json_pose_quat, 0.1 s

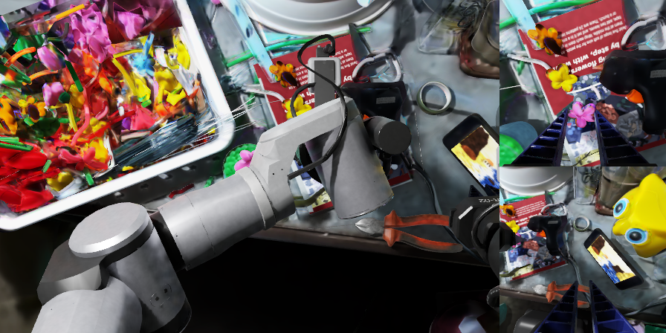R 346 -173 166, 56 12 -82, 20 -98 0, 17. L 417 34 41, 34 5 -94, 15 -99 0, 37. Camera 178 100 1062, 17 3 -98, 15 -99 0
{"right": {"position": [0.346, -0.173, 0.166], "rotation": [0.032, -0.948, -0.098, -0.300], "gripper": 0.017}, "left": {"position": [0.417, 0.034, 0.041], "rotation": [0.013, -0.982, -0.075, -0.172], "gripper": 0.037}}

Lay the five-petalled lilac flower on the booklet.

{"right": {"gripper": 0.018}, "left": {"position": [0.414, 0.035, 0.023], "rotation": [0.015, -0.982, -0.076, -0.170], "gripper": 0.034}}
